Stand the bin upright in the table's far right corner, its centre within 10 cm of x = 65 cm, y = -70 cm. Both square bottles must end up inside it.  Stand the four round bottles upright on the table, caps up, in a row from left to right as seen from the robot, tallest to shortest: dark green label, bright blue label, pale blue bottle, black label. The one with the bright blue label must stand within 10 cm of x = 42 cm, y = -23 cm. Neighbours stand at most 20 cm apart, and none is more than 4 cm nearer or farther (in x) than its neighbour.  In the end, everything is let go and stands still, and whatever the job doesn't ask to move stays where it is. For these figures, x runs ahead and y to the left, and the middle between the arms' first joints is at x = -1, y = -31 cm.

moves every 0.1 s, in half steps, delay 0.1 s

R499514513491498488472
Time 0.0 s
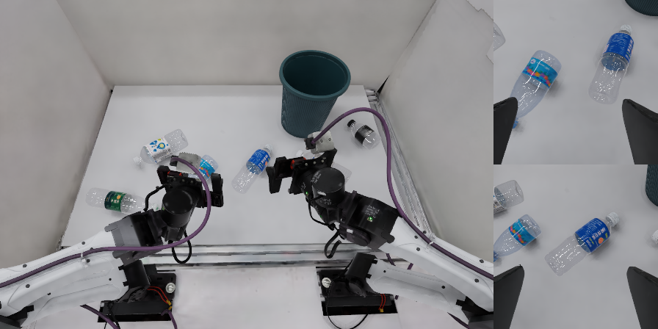C559 R525648342466526590593519530094 L472658338522526594598492480094

R499526528482494475472
R501534540475492464480
R500534545473488460500
R504536540471484459500
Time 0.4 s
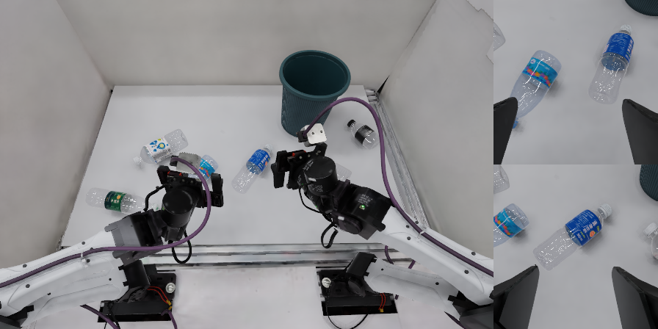C559 R525654348470541586595509529066 L472658338522526594598492480094

R507532535472482462500
R510530537472482462500
R510534537470482461500
R515536537468482461500
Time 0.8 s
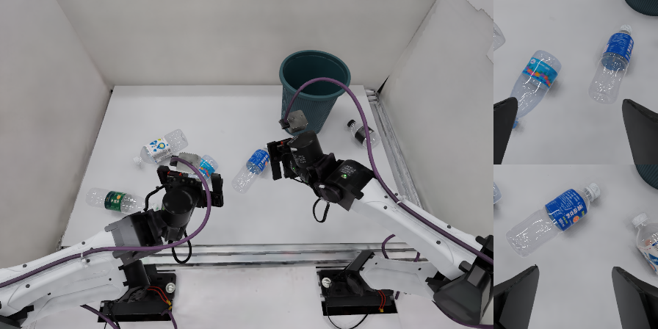C559 R526660354475559576594496534066 L472658338522526594598492480094

R518536539468482461500
R522538540468480461500
R526538537468480461500
R529542537466478463500
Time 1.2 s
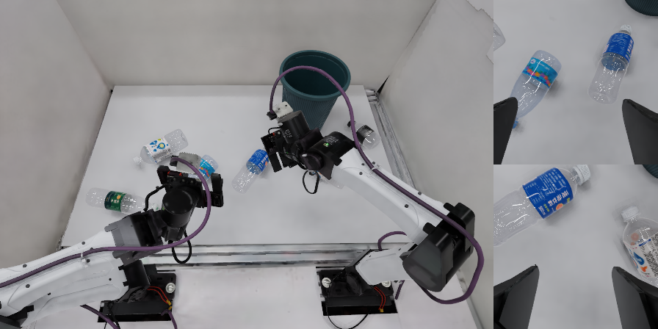C559 R528667362483576563589485542066 L472658338522526594598492480094

R532542539466478463500
R535546538464478464500
R535548538464478464500
R538550538464478464500
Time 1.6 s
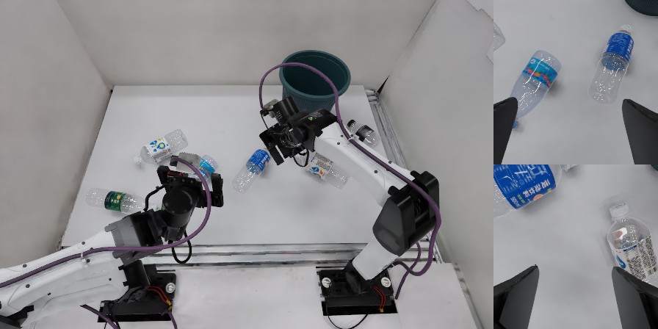C559 R531675370492587548582479553066 L472658338522526594598492480094

R542552535464478464500
R547548534462478462500
R548544532463478465500
R541528518472482473500
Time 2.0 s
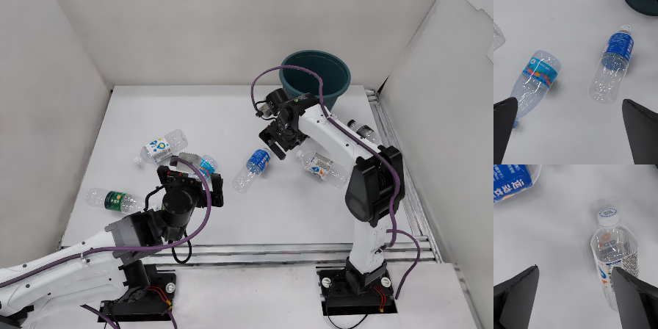C559 R535684377502594534574476562066 L472658338522526594598492480094

R543522510475484475500
R542512505477486476500
R539506512480486478500
R539512512482488480500
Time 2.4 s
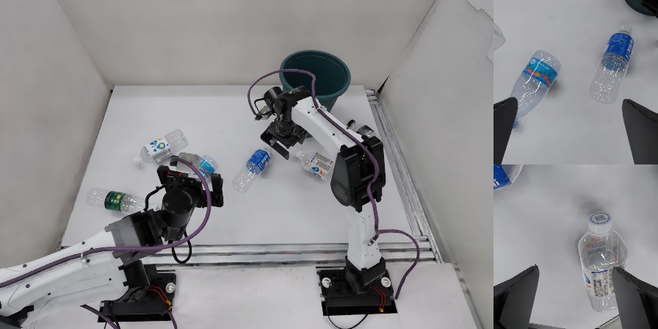C559 R538689382509597523567477571066 L472658338522526594598492480094

R535508500485492482500
R532504498488494485500
R528500501490494486500
R527500505491494488500
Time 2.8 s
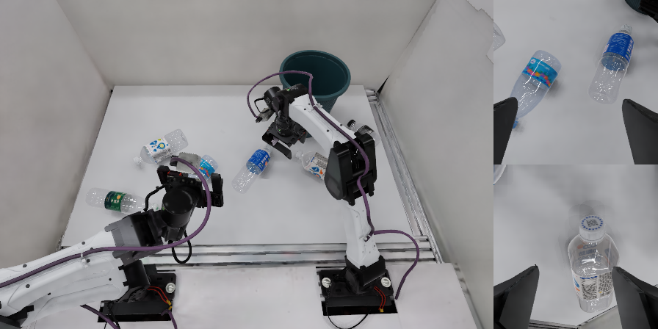C559 R540691383513598518563478574066 L472658338522526594598492480094

R529506506490496486500
R531508503490496486500
R529504502490496486500
R526498500493496489500
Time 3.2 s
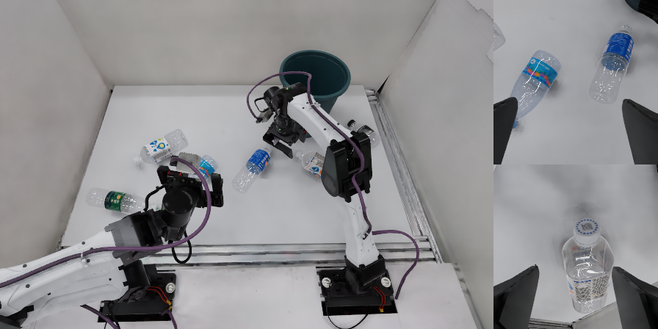C559 R542694384516598515561479576066 L472658338522526594598492480094

R522494499496498491500
R519492495496498491500
R518492497497500493500
R518492497497500493500
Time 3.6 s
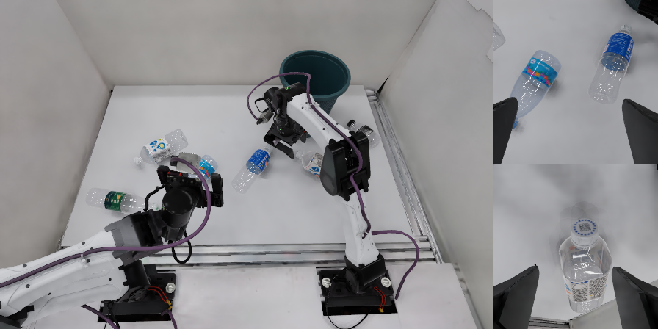C559 R542694385517598514560478577066 L472658338522526594598492480094

R517492496497500493500
R515492498497500493500
R513494498
R507498500
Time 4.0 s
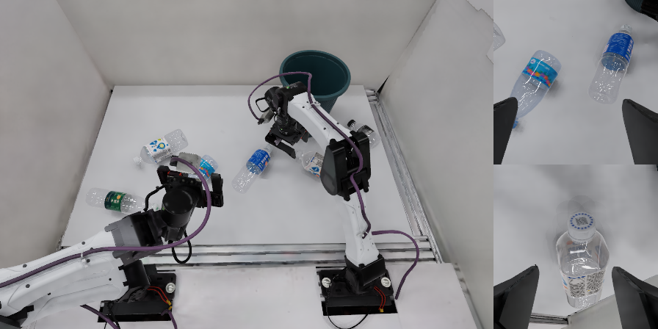C559 R544693384519597514559478577066 L472658338522526594598492480094

R504502498
hold
hold
hold
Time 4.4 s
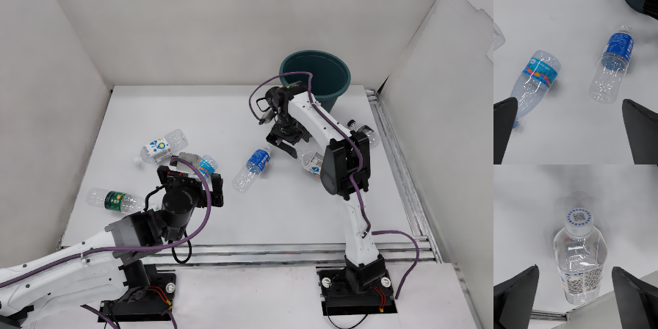C559 R545693384520597513559478578066 L472658338522526594598492480094

hold
R510526504495498497500
R517546506493496493500
R519550507491496492500
R518554509494498494500
R511550509
R506544509
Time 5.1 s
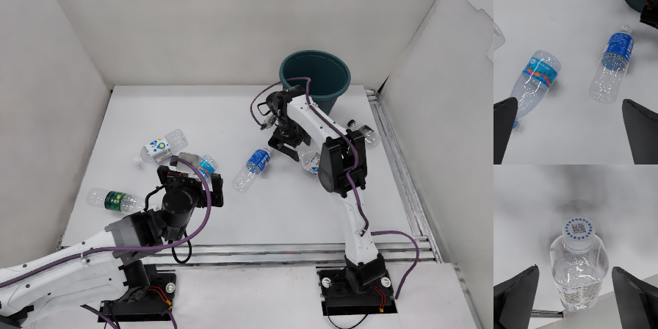C559 R548700384524597507557480579066 L472658338522526594598492480094

R503540511
R501532510
R501528510
R502528508
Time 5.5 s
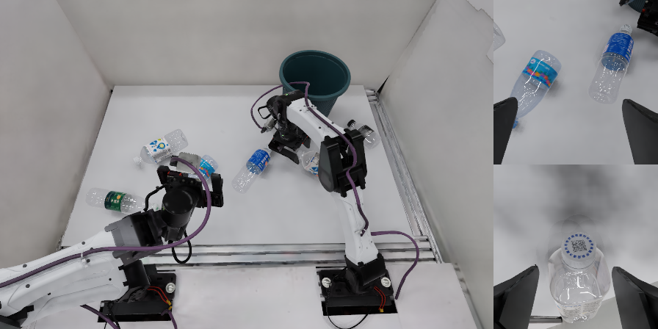C559 R548704385523597508557480580066 L472658338522526594598492480094

R503530507
R504532505
R504532505
R504526505
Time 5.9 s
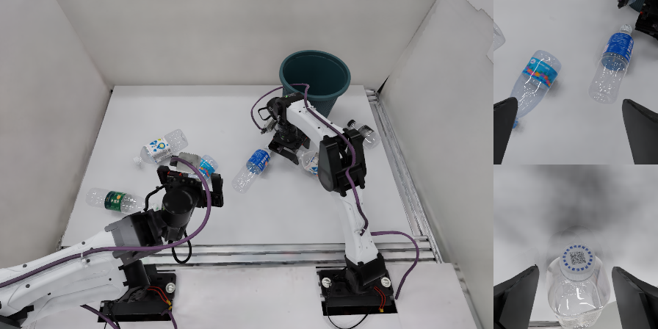C559 R548707386523597508557480580066 L472658338522526594598492480094

R502518504
R502514504
R502512501
R503512499
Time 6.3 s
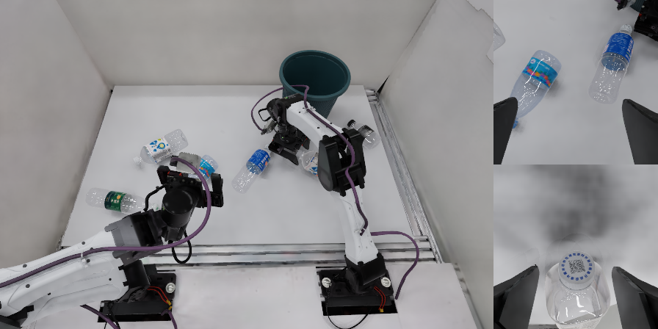C559 R549707386523597508557479579066 L472658338522526594598492480094

R503512499
R503508499
hold
hold
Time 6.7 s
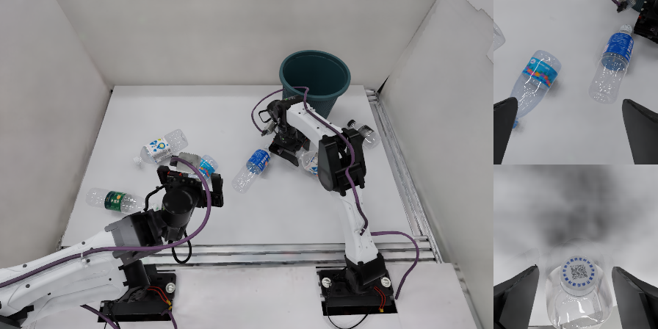C559 R549709386523597508557480580066 L472658338522526594598492480094

hold
hold
hold
hold
R500498500500500500460
